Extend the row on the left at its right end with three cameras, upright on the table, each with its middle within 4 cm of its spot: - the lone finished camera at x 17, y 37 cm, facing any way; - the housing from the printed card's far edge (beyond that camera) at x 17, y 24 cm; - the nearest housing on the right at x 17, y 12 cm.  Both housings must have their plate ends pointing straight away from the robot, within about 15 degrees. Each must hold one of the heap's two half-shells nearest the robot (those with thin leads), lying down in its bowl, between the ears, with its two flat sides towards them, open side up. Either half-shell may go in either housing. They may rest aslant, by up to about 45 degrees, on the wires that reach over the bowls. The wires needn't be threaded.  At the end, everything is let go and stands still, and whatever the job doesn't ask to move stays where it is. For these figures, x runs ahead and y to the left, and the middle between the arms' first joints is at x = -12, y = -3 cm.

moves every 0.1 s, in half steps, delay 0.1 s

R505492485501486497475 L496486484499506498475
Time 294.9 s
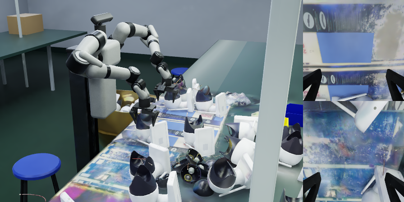C520 R493679644500600501594501466089e424591609 L522679727497600500406497535089e494591797

R507488472501472497475 L493474469499510496475
R509480450499468496486 L487452441496518495485
R510480445499466496500 L485438423495524493500e524470461
R511480447501464496500e473458512 L481444407494530489500e535470445
R509484448501466496500e479464512 L481452396493532488500
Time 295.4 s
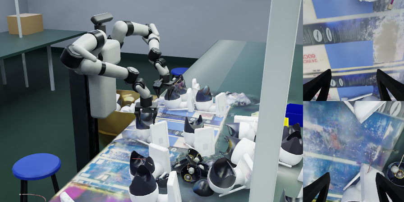C520 R496675637504600503600497492063e418585610 L518670715499600498412500547062e498589792

R511482447501466496500 L484476391493532488500
R514484452500464494500 L475494392495534491500
R511488449498464494500 L474512394495534491500
R506494451501464496500 L475520392494534489500e539516409
R508496452501464497500 L476524398494534489500e532514412
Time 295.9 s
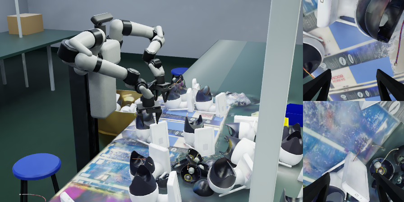C520 R500671626507600505597492524063e416580612 L513667690505600492427509568062e508591775

R508500452501464497500 L477518402492532490500
R511502455502462495500 L482514428495522493500
R514506463504462494500 L488510449496516495500
R512508464502462495500 L493506475497510497500
R512510464503462497500 L498504490
